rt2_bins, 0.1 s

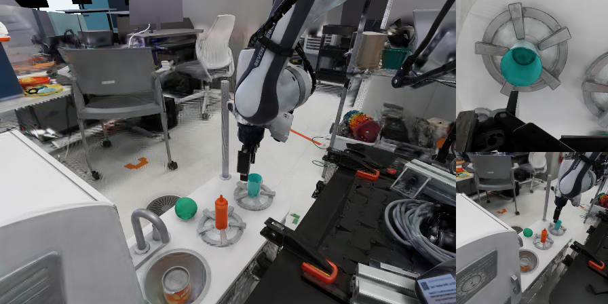R 580 -132 132, 2 0 -100, -38 93 -1, 88. Camera 240 375 568, 54 -66 -52, -77 -63 0

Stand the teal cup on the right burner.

0 126 137 144 128 128 128 1
